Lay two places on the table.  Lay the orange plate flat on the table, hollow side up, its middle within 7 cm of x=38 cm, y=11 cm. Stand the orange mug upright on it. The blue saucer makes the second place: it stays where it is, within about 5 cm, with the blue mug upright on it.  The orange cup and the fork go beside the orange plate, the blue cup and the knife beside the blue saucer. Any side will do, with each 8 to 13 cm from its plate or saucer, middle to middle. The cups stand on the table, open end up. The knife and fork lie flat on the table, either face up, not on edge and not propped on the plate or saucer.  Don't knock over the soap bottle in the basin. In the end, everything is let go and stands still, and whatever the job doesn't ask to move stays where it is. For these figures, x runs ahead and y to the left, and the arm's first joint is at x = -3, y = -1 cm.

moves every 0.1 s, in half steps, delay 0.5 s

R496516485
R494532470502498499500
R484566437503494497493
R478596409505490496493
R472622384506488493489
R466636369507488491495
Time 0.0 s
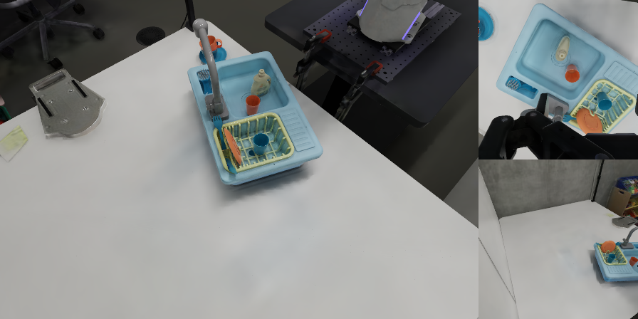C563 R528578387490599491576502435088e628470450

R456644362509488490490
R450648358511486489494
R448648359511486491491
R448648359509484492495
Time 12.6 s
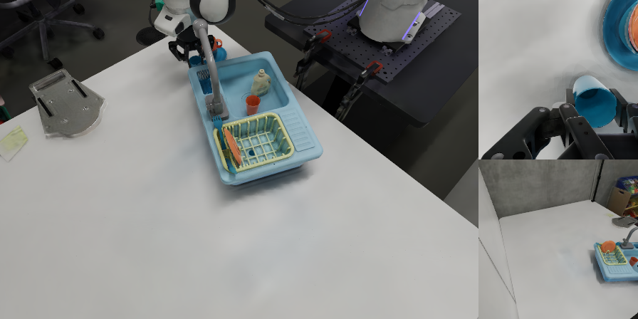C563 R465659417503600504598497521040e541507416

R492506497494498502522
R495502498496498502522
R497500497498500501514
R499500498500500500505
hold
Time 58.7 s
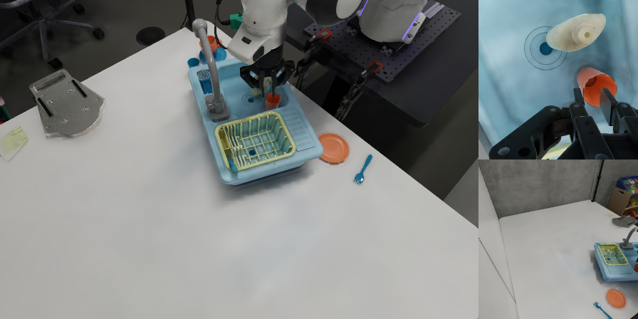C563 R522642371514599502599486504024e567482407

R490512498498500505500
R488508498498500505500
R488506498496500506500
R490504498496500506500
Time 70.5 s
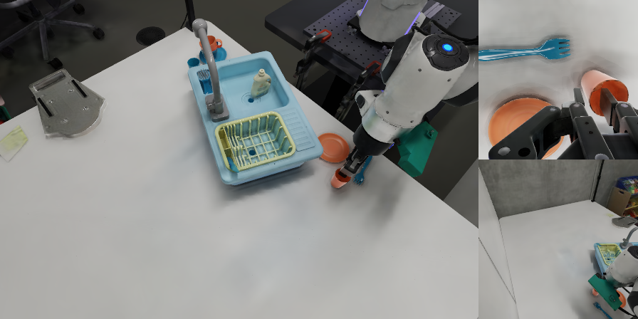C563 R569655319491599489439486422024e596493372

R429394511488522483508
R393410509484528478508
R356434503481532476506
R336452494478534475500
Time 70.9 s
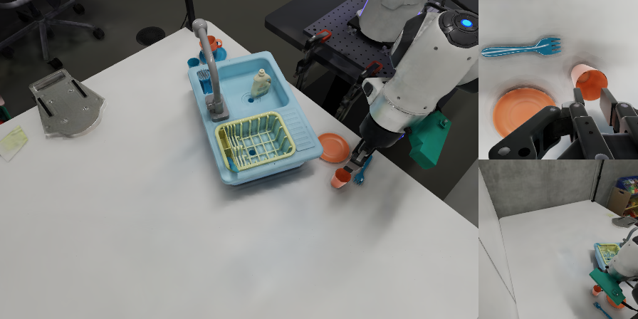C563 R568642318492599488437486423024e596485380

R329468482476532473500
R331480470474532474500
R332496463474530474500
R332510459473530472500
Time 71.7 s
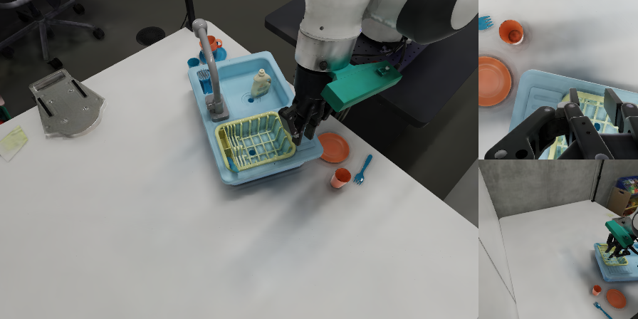C563 R528620322502596471413488452032e581478400

R437534464487508490500
R448532470488504492500
R459526474489502494500
R465524478491502493500
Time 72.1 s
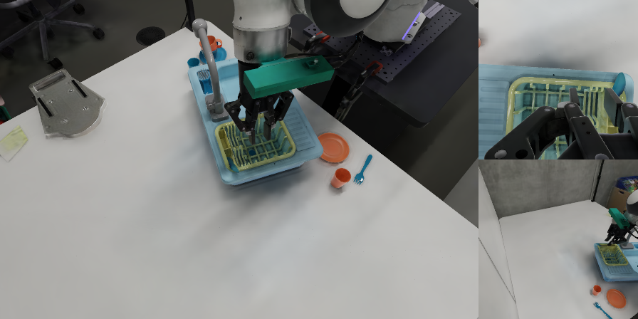C563 R507622320507592461406493467032e570484399

R471520482491502495500
R475518482491500495500
R480516485491500495500
R483514486491500495500
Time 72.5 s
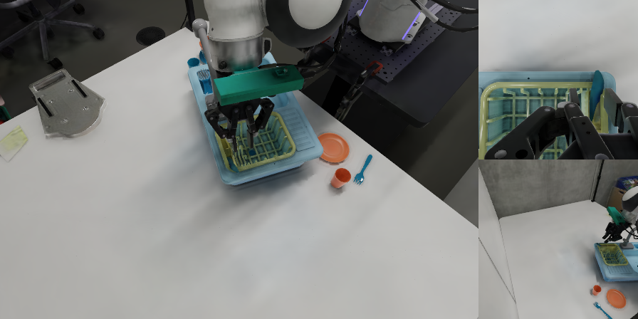C563 R501625318507591459405494470032e565488398

R486512487492500497500
R486512487492498497500
R487512486492498497500
R487512486492498497500
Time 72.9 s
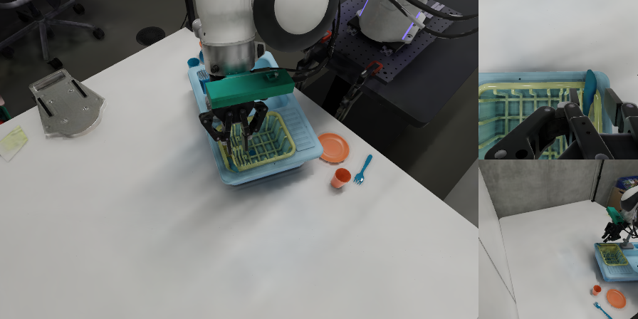C563 R499626317508591458405495471032e563490397

R488510488495500498500
R492508491
R497504493
R500500496
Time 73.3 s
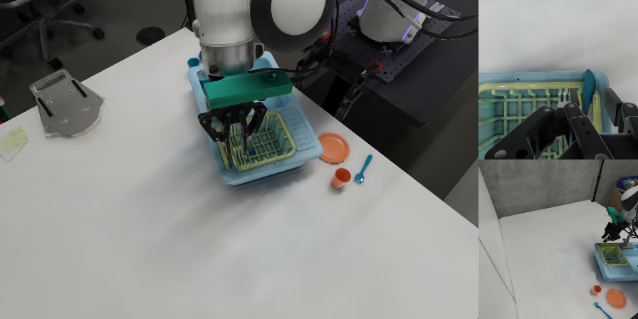C563 R499626317508590457404495471032e562491397

R503498497
R504496498
R503496501
R502498504
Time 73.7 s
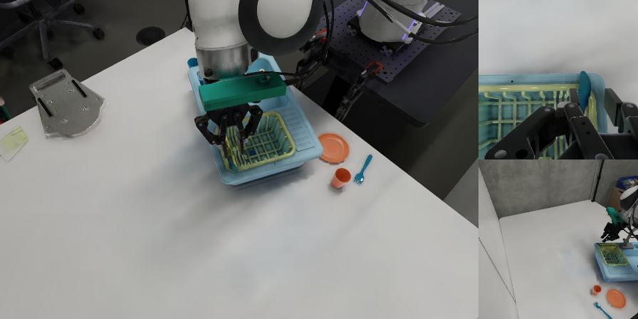C563 R497628316509589456404495471032e561492396

R502498504
R502498504
R502498504
R503498503
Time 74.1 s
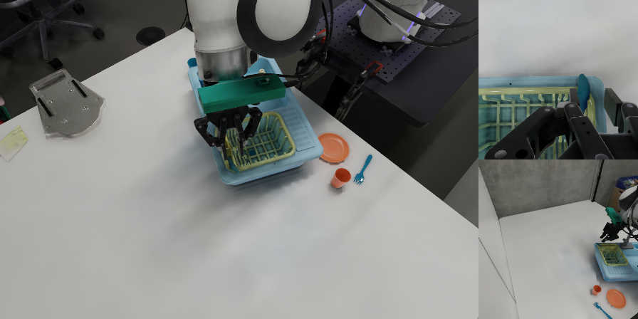C563 R497628315509589455405495471032e561493396

R503498503
R504512494
R504528485500502500500
R504542479
R502552475500504500500
R493552475
R487548475500504504500
R484538478501504506500
R483532481501504506500
R484524483501502506500
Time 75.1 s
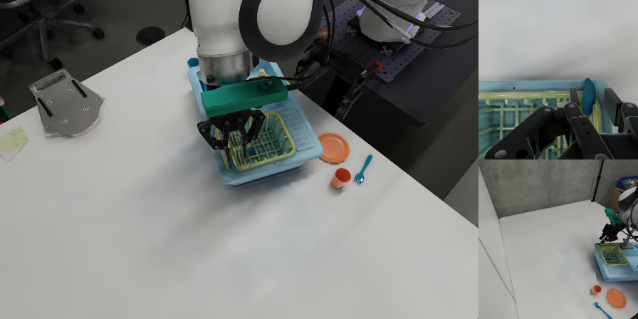C563 R500630314511589455404497471032e560494395

R485522485501502506500
R486518487501502506500
R486516488501502506500
R486514488501502506500
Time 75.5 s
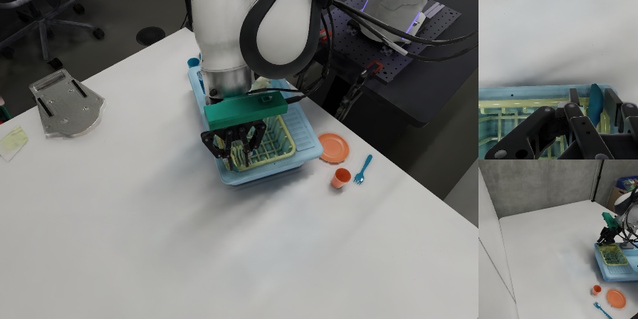C563 R500636312511589455404498472032e558497394

R487512490501502506500
R490512491
R493508494
R495504498501500502468
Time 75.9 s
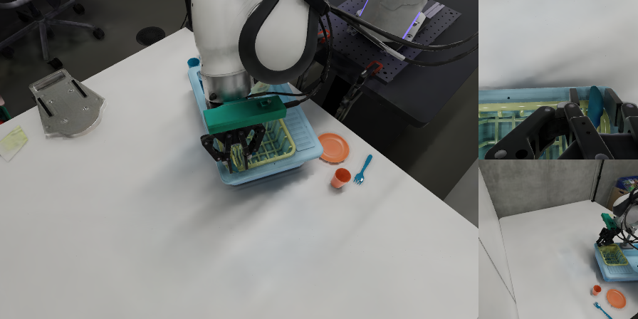C563 R500636311511589455404498472032e557498393

R496500502501500502468
R497498503500500500471
R499498503500500500480
R500498504502500499486
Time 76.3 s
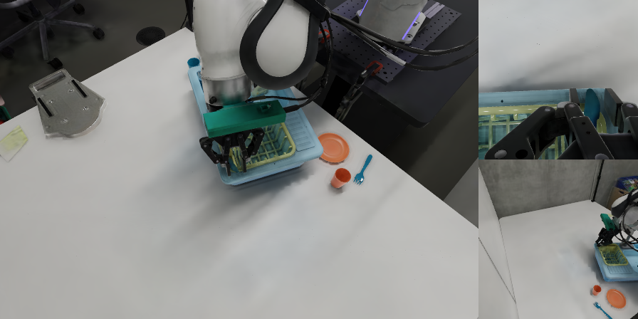C563 R499638310509589455404496473032e557500392

R500498504502500499486
R502498504502500499486
hold
R504498500
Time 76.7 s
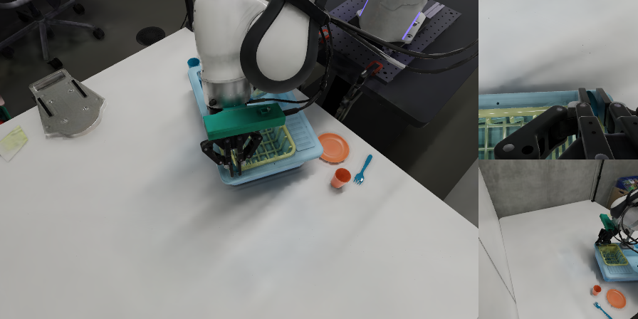C563 R498638309508589455404495473014e556500391

R504498500
R505498502
R513482490501496497490
R524464479501494497490
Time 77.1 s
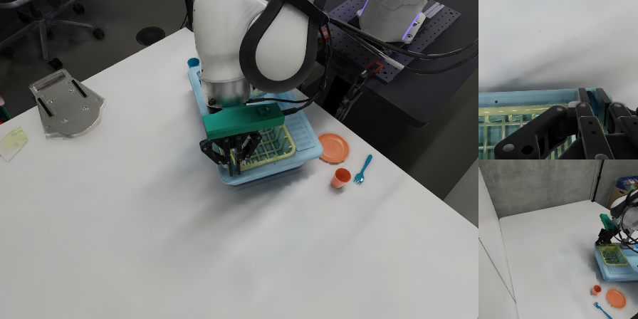C563 R498638310508589455404495473014e557500391

R527444477502492495490
R528430484504490494490
R519432494504494494490
R512440502503500497490
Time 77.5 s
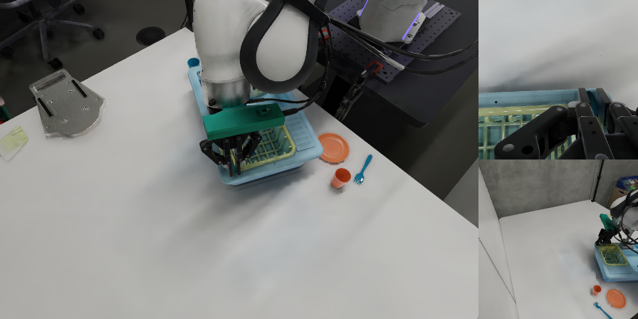C563 R498638309508589455404495473014e558499391

R504456509
R502468514502504499490
R502478514502504499490
R502482514502506499490
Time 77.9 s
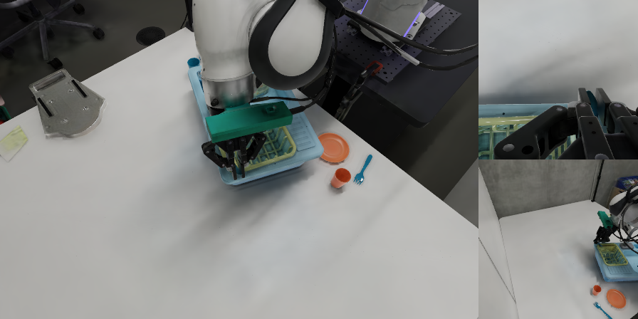C563 R501630305510589455405496469014e560497391

R504486514
R506490515
R508494514
R510496513
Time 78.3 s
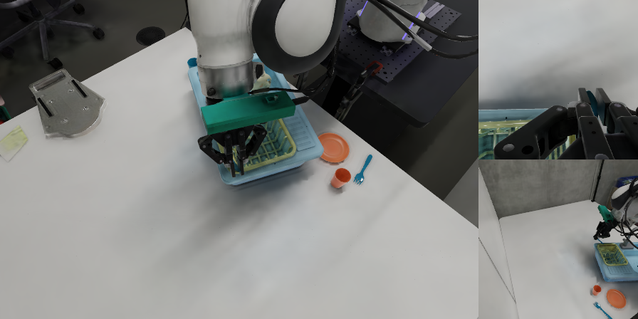C563 R499624304509589454404494471014e563494392

R509496511
R507496512
R507496510
R504496509
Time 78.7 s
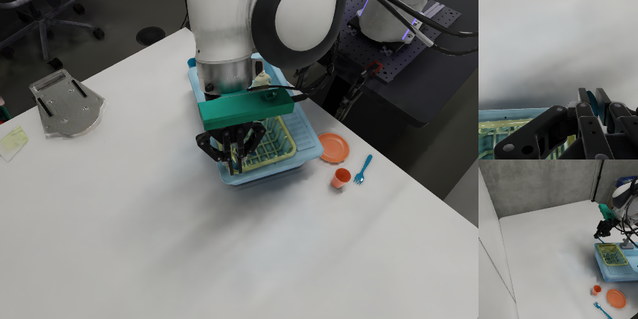C563 R499623304508589454404495472014e563493392

R502498506
hold
hold
hold
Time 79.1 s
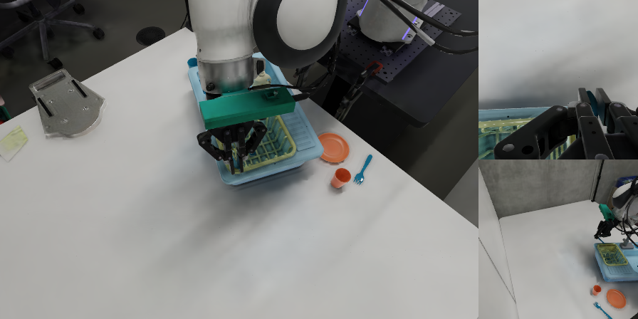C563 R500623305508589455404495473014e563493392

R496502500
hold
hold
R498500496
